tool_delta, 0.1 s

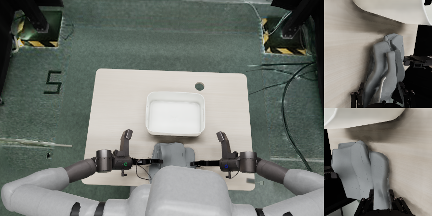R 159 1261 185, -76 64 6, 64 77 -3, 30. L -23 1245 190, 80 59 7, 59 -81 5, 70. Camera 1286, 0 94 35, 100 0 0

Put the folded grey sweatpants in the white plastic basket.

R498500503499500500501 L500505505499500500501
